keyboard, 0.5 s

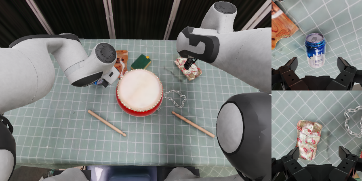R 284 709 428, 2 100 0, -70 1 -72, 85. L -201 740 376, -34 91 23, -57 0 -82, 85. Camera 854, 1 93 36, 100 -1 0

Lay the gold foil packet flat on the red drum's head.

R> d7 f21 w24 e5
